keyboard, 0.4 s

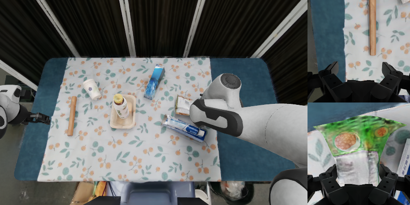R 236 822 270, -6 100 1, -29 -1 -96, 76. L -492 672 168, 0 100 0, 100 0 1, 85. Camera 864, -1 93 36, 100 1 0

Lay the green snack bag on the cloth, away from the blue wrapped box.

R> a1 f22 z9
